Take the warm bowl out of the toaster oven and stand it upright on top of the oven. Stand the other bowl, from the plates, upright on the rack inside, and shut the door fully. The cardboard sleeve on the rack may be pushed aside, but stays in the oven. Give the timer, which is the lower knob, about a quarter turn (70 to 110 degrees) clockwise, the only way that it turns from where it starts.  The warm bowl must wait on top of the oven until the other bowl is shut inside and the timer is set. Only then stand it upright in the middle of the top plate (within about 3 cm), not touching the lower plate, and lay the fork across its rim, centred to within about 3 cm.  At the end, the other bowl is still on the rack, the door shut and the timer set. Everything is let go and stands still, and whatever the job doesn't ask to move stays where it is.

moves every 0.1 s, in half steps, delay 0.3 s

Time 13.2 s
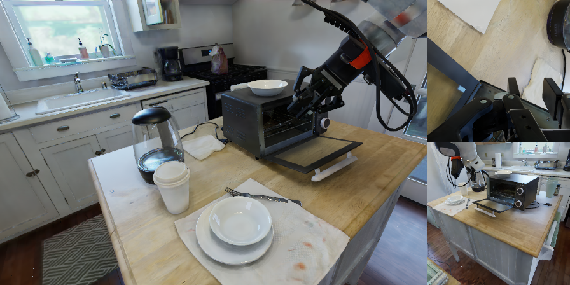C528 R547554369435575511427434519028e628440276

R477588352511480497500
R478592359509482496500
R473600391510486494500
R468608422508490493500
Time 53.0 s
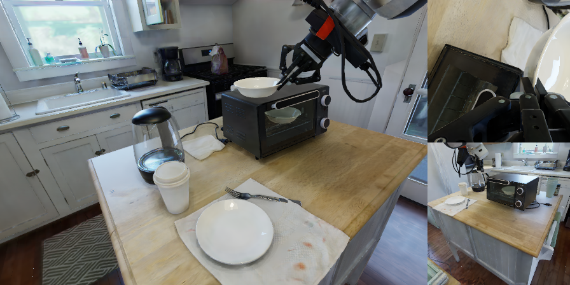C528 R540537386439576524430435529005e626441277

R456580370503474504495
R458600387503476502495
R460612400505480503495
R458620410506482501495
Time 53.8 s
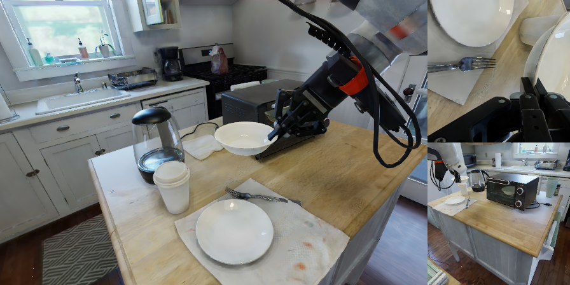C528 R527559344433574506427433510005e623440272

R461624451506488497495
R466618474506492497495
R472608496506498497495
R478602511
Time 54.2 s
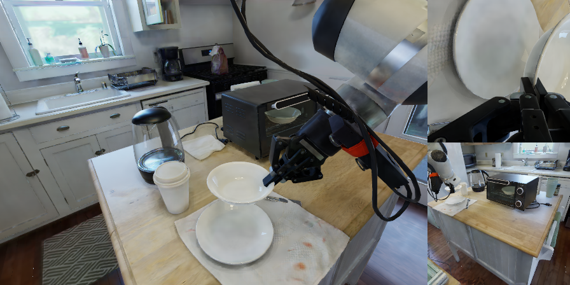C528 R522577330432574499426432503005e616444280

R483588518505502496495
R487574520505502496495
R487550520
R487532516
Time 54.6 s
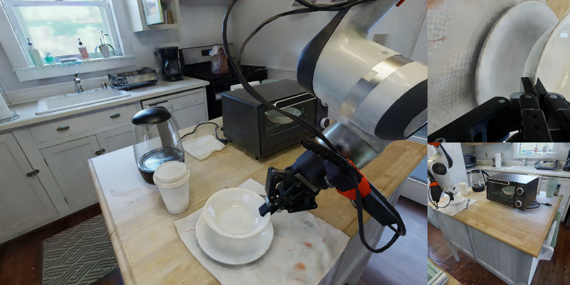C528 R520590327432574498426432501005e609448288

R488518514
R489512512
R490510510504502497514
R492510510504502497506
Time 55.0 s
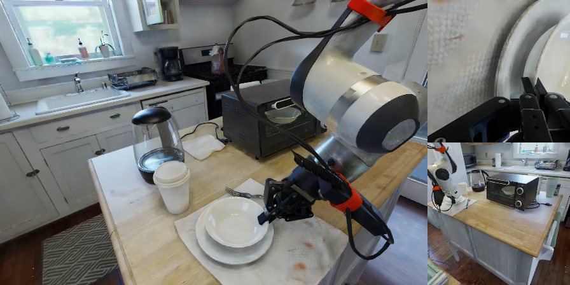C528 R520595328433574498426433501005e606452293

R495510509504502497517
R499512506502502497507
R501510503501502498508
R503508502
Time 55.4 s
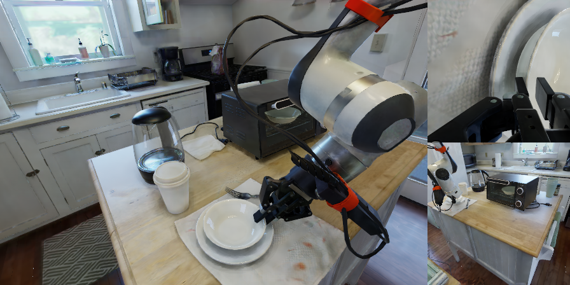C528 R518595329432574499426432500014e605452293

R503508502
R503506502
hold
hold
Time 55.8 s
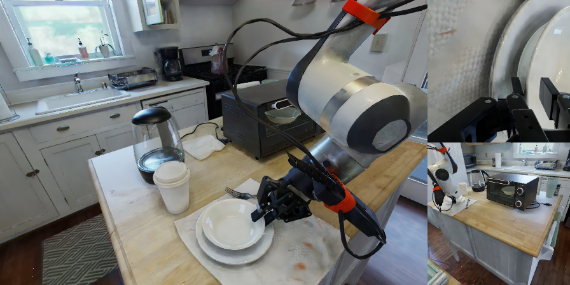C528 R518595329433574500426433500023e605452294

hold
hold
hold
R517476498
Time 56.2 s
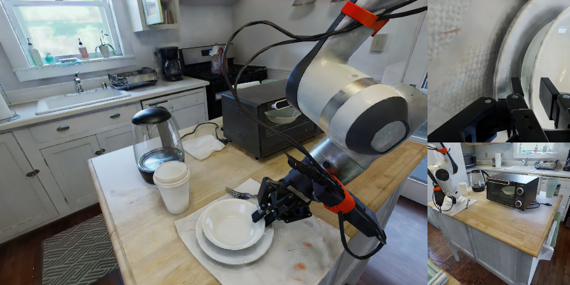C528 R519596329433574500426433500023e605452293

R535452499
R545434505504486493500
R555420508510474487500
R546424512514458478500
R535438511518446471500
R527456508521438466500
R524472511522434464500
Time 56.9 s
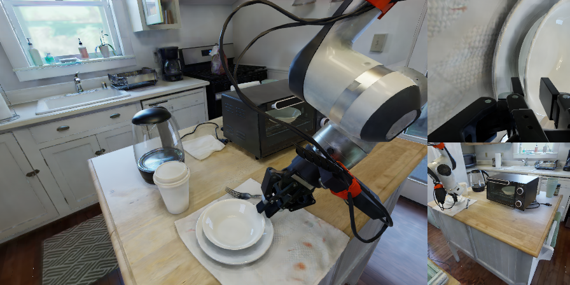C528 R523589334437578497423437488023e608449290

R524484518523432463500
R521488521521432462500
R518494526520432461500
R516502529518432460500
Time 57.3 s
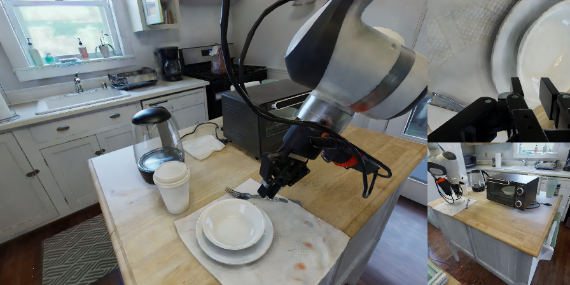C528 R524583338453588491424455453023e611447287

R515514538519434458508
R516524545519434458508
R515536552519436458510
R515542554519438458500
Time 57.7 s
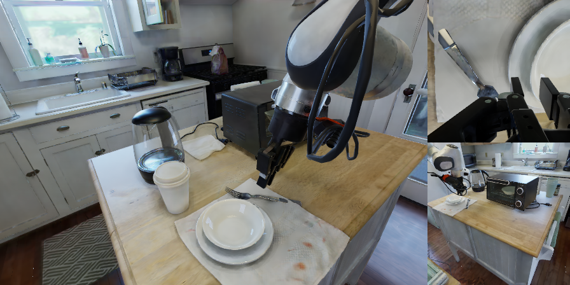C528 R524581344473596492441477423025e610448288

R517562544513452464505
R518578533510464469500
R522566519504478477500
R522544510501486482500
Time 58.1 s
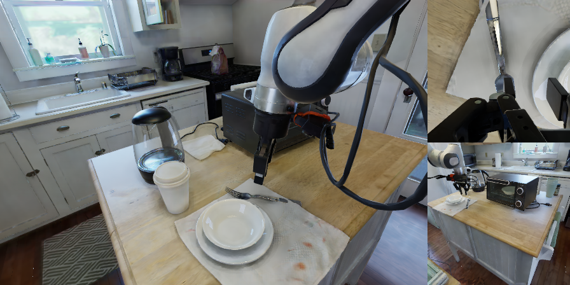C528 R523585352490599499465495407035e604452292

R521520507500492488500
R522506505499496490500
R524502502499498490500
R525502500499498490500
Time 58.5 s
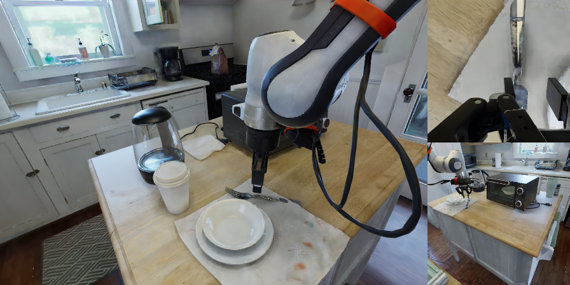C528 R523593354496600500473499404035e599456295

R524502497499498490500
R517502498499500493500
R510500499
R505498498
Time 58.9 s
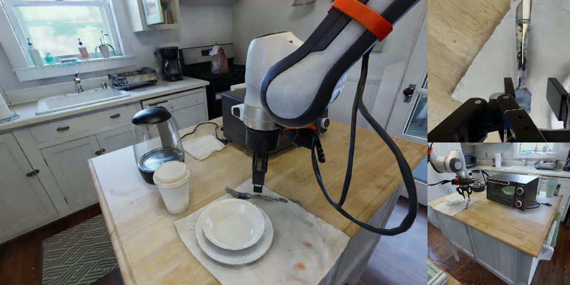C528 R525593355498600500474500403035e599456296

hold
hold
hold
R500514500
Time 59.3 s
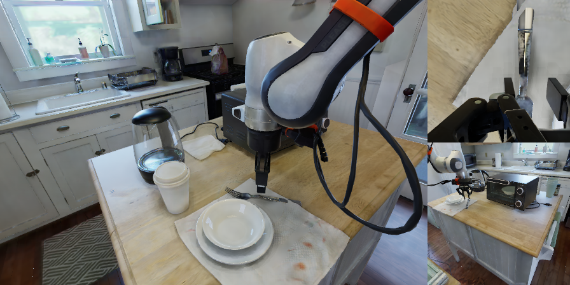C528 R526593355500600500474500403035e599456296

R500530500
R500540500
R499548502
R495548504
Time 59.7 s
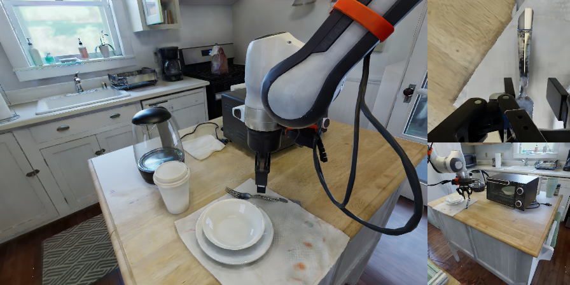C528 R526594355501600500474500404035e599457296

R492546507
R489534508
R488524509
R486516508504500505500
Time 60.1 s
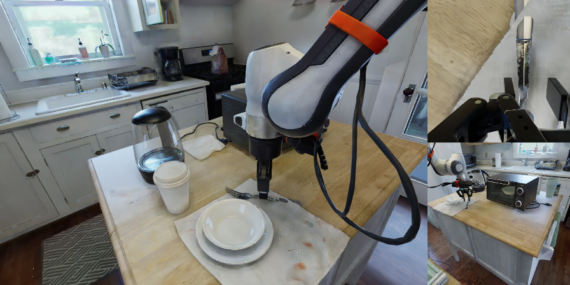C528 R528599354502600498473499404035e597459297

R488510509504500505500
R488510509504500505500
R489510508
R490510506503498504465
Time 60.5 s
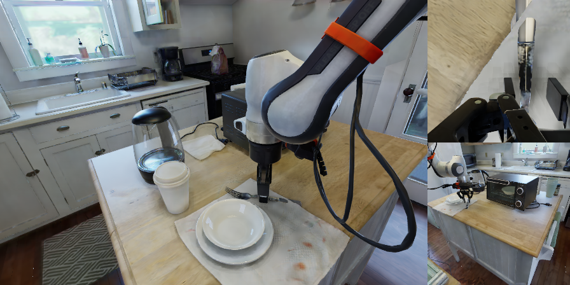C528 R528601354502600498473499404035e596460298

R495508502501498503465
R497504501500500500469
R499502502500500500480
R499498502500500500489
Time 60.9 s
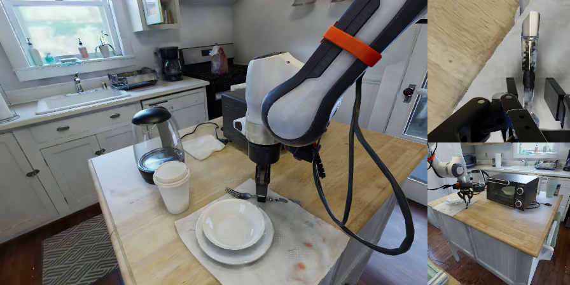C528 R526602354500600500473500404021e596460299

R500498500500500500490
R500498500500500500490
hold
hold
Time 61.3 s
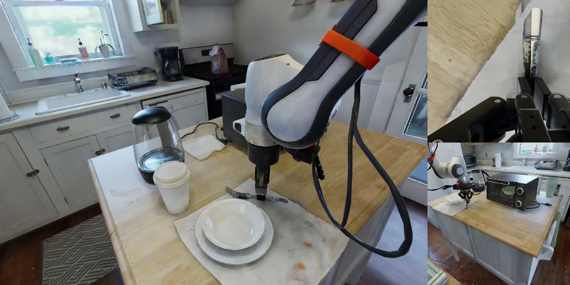C528 R526602355500600500474500404011e596460298

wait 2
R501472498
R501446498
R502424497
R507408492
R511426488
R515450485
R516474484
R516488484495500497490
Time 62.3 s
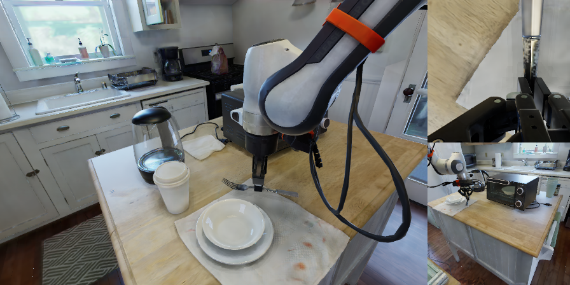C528 R524593357499600502474502404010e598458296

R517494482495500497490
R516494484
R513492484
R509490489
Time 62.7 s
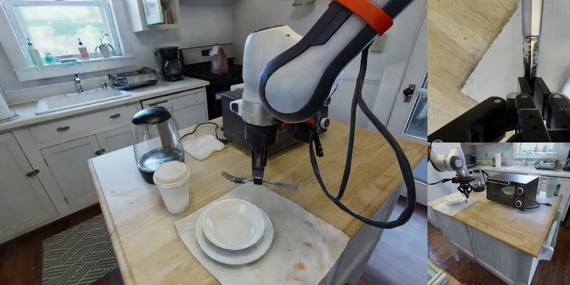C528 R524591357500600502474502404010e599456295

R507490492
R505494496
hold
hold
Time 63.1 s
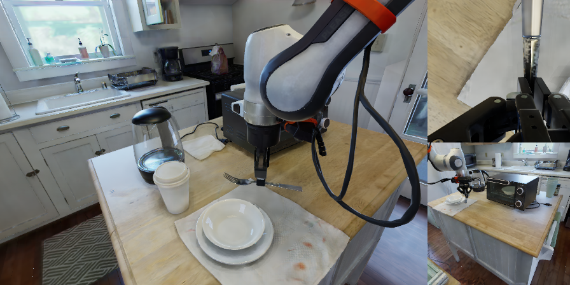C528 R526590355500600500473500404010e600455294

hold
R496502503
R496502503
R496502503
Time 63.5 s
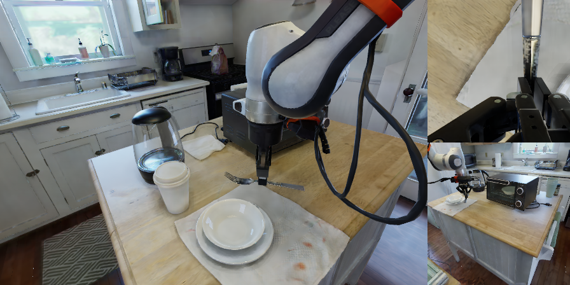C528 R527589354500600500474500404010e601455294

R496502503
R496502503
R496502503
R496502503
R496502503
R496502503
R496502503
R496502503
R496502503
R485476489
R474450476
R447444439
R429442406
R414458379
R409474367
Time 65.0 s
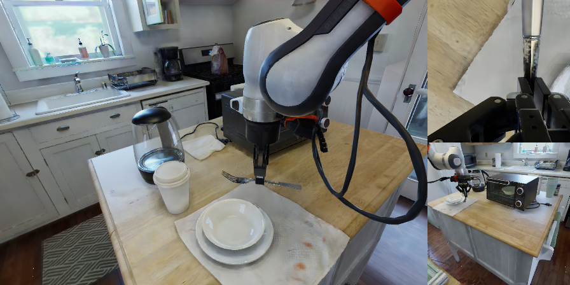C528 R523586353499600500475500403010e600454292

R428506391
R448532421499506497490
R475552463499506497490
R489564491501506498490
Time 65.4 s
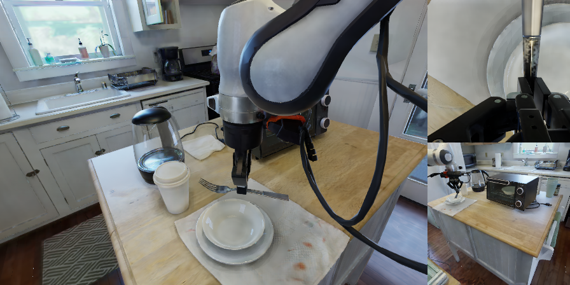C528 R508581333499600500476500403010e597453286

R493558508
R494548510
R493528512
R491514511
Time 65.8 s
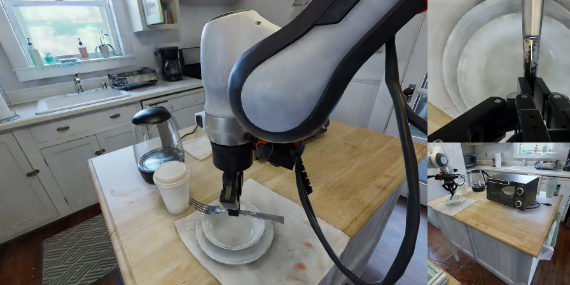C528 R506589327500600499476499403010e594455285

R492504510
R494502510
R495502509
R498504508
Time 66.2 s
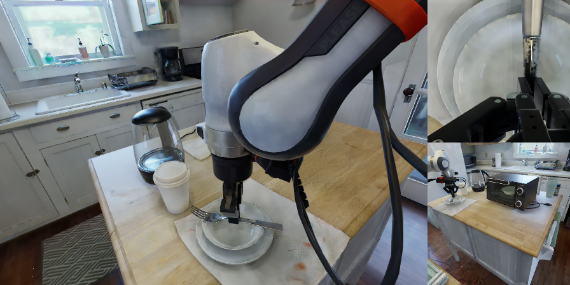C528 R505592328500600499475499403010e592457287

R498504508503502499522
R499504506503502499522
R500504504501500498521
R499502502500500500510
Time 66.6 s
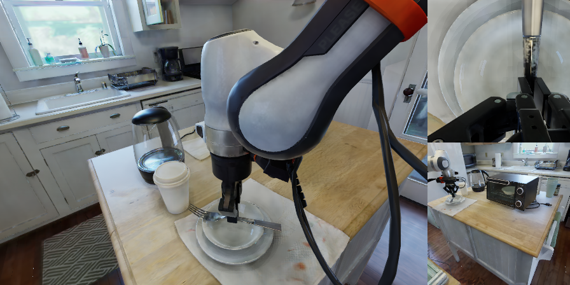C528 R505592328500600499474499403011e592457287

hold
hold
hold
hold
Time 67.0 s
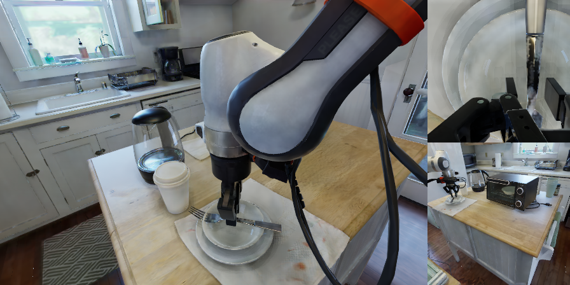C528 R505592329500600500473500404032e591457287

hold
hold
hold
hold
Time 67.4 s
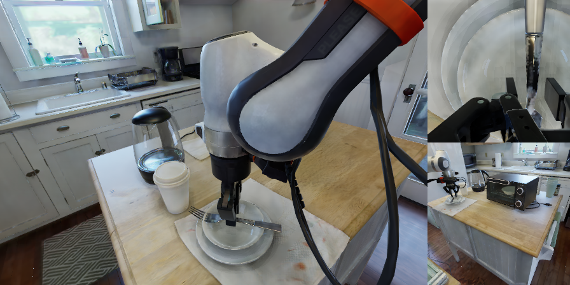C528 R505592329500600500474500404032e592457287

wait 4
R500476500
R500452500
R503420499
R509394496
R514376492
R517370489
R518386487
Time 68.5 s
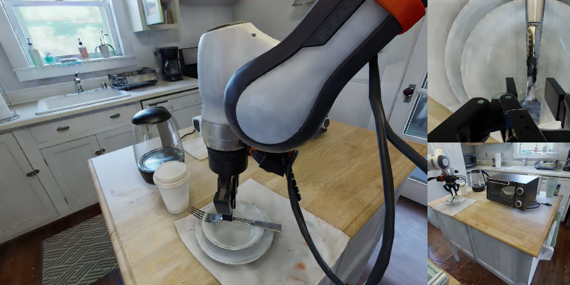C528 R503586330498600501473500404032e594455286

R518402485
R516438484
R514466483495498497500
R512486482495498497500
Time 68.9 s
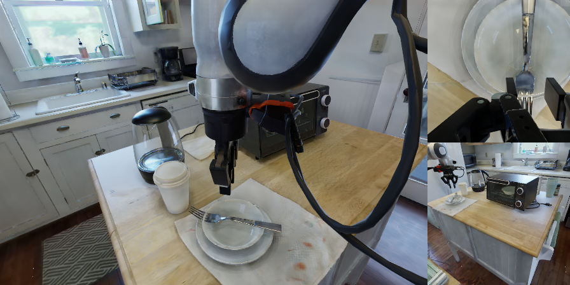C528 R503569331499600502473502404032e599451283

R512494482495498497500
R512494482495498497500
R511494483495498497500
R511494485
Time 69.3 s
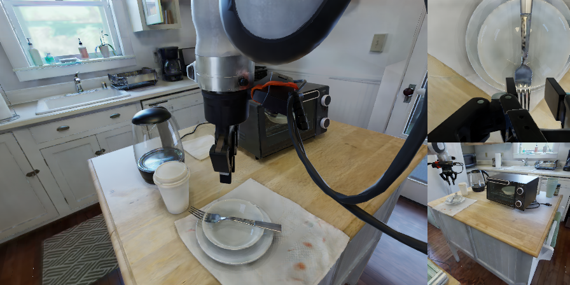C528 R503565331498600502473502404032e602449281

R507492488
R505492491
R505494496
R504498497
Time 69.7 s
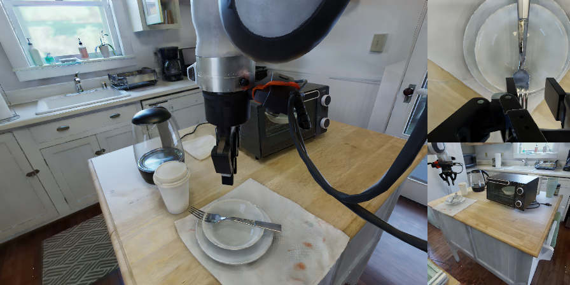C528 R504565329500600501474501404032e602449281

R504502500
R503504502
R503502504
hold
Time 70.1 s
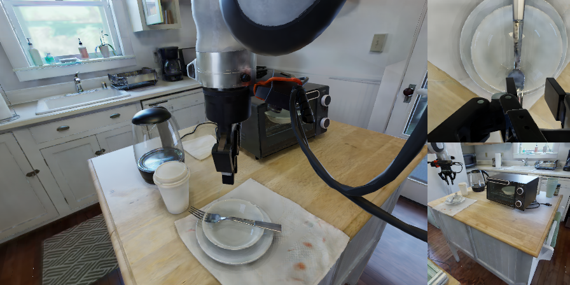C528 R505564329500600500474500403032e603449281

hold
hold
hold
hold
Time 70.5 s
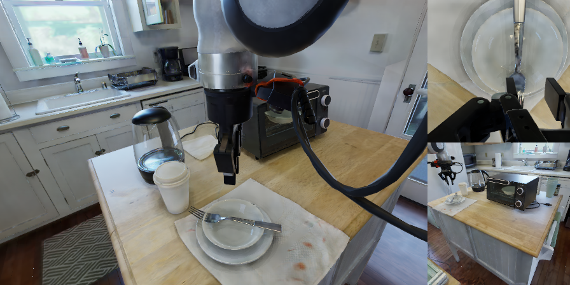C528 R505565329500600500474500403032e603448280

hold
hold
hold
hold
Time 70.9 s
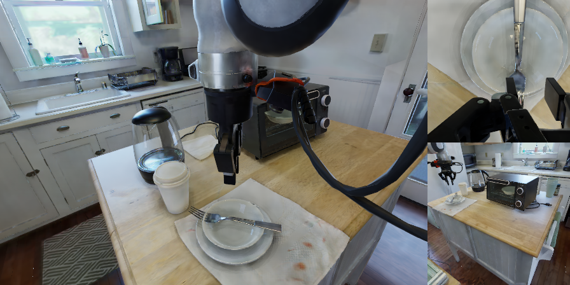C528 R505564329500600500474500403032e603448280

hold
hold
hold
hold
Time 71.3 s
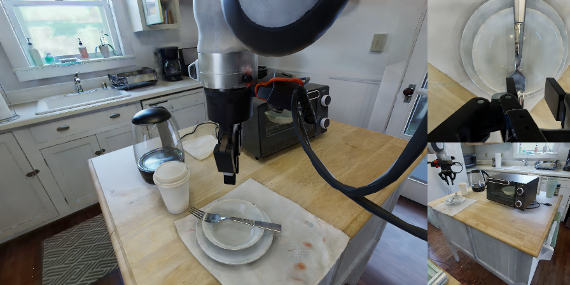C528 R505564329500600500474500403032e603448280

hold
hold
hold
hold
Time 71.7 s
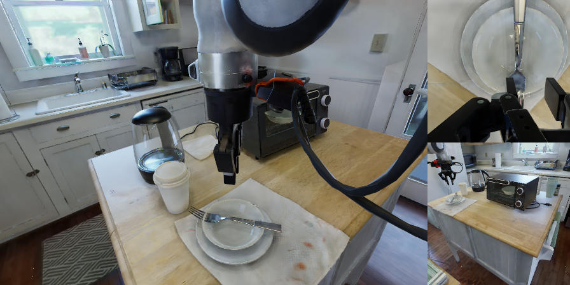C528 R505564329500600500474500403032e603448280

done
